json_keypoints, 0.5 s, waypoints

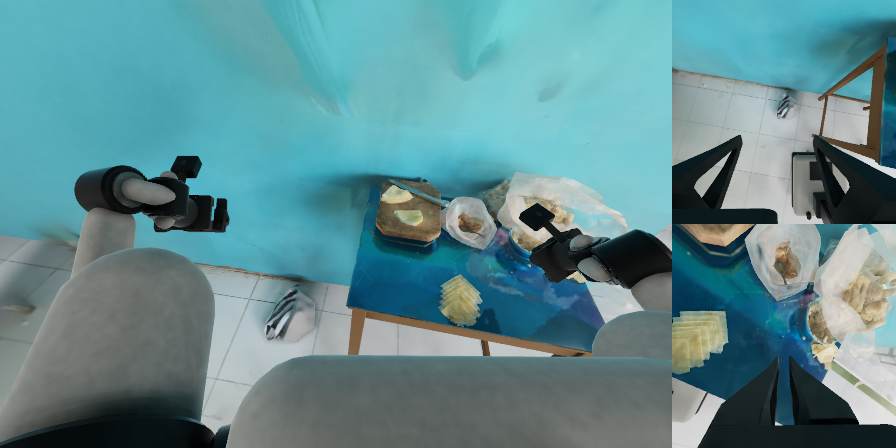R 434 -385 130, 54 -8 -84, 40 -85 34, 12. L 481 345 197, 58 1 -81, 1 -100 0, 89. Base. Camera 63 61 619, 70 0 -72, 1 -100 0
{"right": {"points": [369.4, -375.1, 230.8, 427.9, -371.4, 124.8, 440.7, -398.6, 135.7]}, "left": {"points": [411.1, 344.4, 294.4, 481.0, 290.6, 196.5, 480.2, 399.8, 196.8]}, "base": [0.0, 0.0, 0.000]}

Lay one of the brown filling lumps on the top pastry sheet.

{"right": {"points": [369.8, -375.3, 231.0, 428.2, -371.4, 124.9, 441.5, -399.9, 136.5]}, "left": {"points": [411.8, 344.9, 294.7, 481.9, 291.0, 197.0, 481.2, 400.1, 197.2]}, "base": [21.2, 13.0, 0.013]}
